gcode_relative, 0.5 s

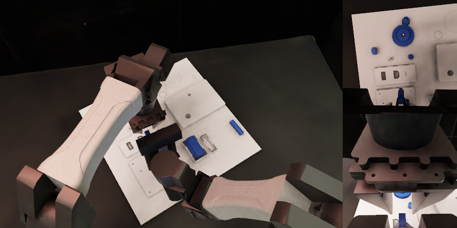R 327 -29 85, 95 19 -25, 20 -98 1, 9. L 341 -26 126, 31 6 -95, 20 -98 0, 29. Camera -4 -3 809, 47 -12 -87, -25 -97 0

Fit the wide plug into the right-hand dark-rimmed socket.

T1 G91 G1 X-0.6 Y0.3 Z-1.0 A-0.1 B0.0 C0.1 S0.0
T2 G91 G1 X1.1 Y0.6 Z-0.8 A-0.5 B-0.5 C0.1 S29.3
